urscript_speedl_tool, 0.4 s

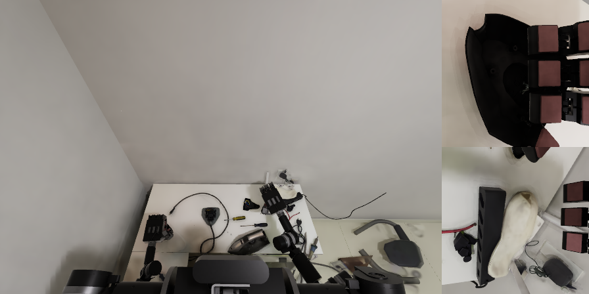R 295 1263 669, -71 57 42, 46 -7 88, 66, tips -27 91 162, -18 158 184, -23 181 160, -21 200 131. L -385 1357 520, 77 34 54, 64 -33 -69, 7, tips -15 -101 153, -28 -101 123, -34 -123 102, -37 -141 77. Camera 1410, -1 73 68, 100 2 0

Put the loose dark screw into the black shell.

speedl(in_tool([0.000, 0.000, 0.000, 0.00, 0.00, 0.00]), a=5) # right
rq_move(113) # right
set_thumb([0.000, 0.000, 0.000]) # right
set_index([0.000, 0.000, 0.000]) # right
set_middle([0.000, 0.000, 0.000]) # right
set_ring([0.000, 0.000, 0.000]) # right
speedl(in_tool([0.003, -0.021, -0.018, 0.00, 0.00, 0.00]), a=5) # left
rq_move(242) # left
set_thumb([0.000, 0.000, 0.000]) # left
set_index([0.000, 0.000, 0.000]) # left
set_middle([0.000, 0.000, 0.000]) # left
set_ring([0.000, 0.000, 0.000]) # left
